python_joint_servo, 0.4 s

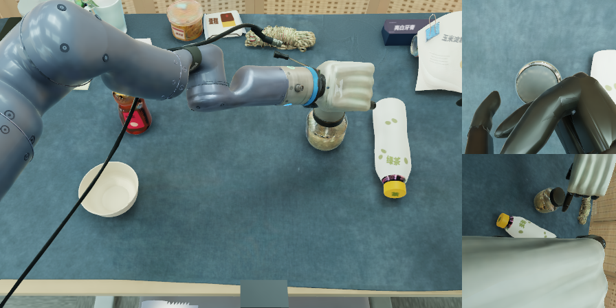R joints 10 -74 2 -94 -97 89 -16, 347 -306 214, 47 51 -72, 75 21 63, 100, tips -17 69 140, -21 155 141, -35 75 101, -46 77 80, -64 76 77. L joints -95 -101 -5 -50 97 26 17, 479 -132 133, 37 2 -93, 6 -100 1, 91, tips 5 70 142, 14 151 145, 28 73 100, 37 82 77, 52 86 66. Camera 4 10 706, 52 7 -85, 7 -100 -4
right.servo_j([0.174, -1.294, 0.043, -1.639, -1.684, 1.554, -0.285])
right.gripper.move(0.100)
right.move_thumb(-0.017, 0.069, 0.140)
right.move_index(-0.021, 0.155, 0.141)
right.move_middle(-0.035, 0.075, 0.101)
right.move_ring(-0.046, 0.077, 0.080)
right.move_little(-0.064, 0.076, 0.077)
left.servo_j([-1.660, -1.763, -0.089, -0.865, 1.691, 0.450, 0.297])
left.gripper.move(0.091)
left.move_thumb(0.005, 0.070, 0.142)
left.move_index(0.014, 0.151, 0.145)
left.move_middle(0.028, 0.073, 0.100)
left.move_ring(0.037, 0.082, 0.077)
left.move_little(0.052, 0.086, 0.066)

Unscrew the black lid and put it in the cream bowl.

left.servo_j([-1.654, -1.888, -0.013, -0.669, 1.761, 0.521, 0.165])
left.gripper.move(0.089)
left.move_index(0.014, 0.152, 0.145)
